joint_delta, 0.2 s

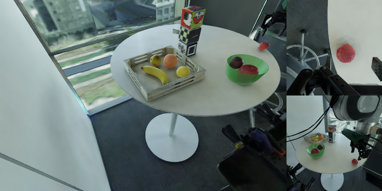R joints -19 26 -17 -108 9 133 2, 521 -364 93, -1 -1 -100, 65 76 -2, 71. Camera 162 535 449, 63 -26 -73, -45 -89 -7

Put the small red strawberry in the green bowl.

R488518503521517499498499
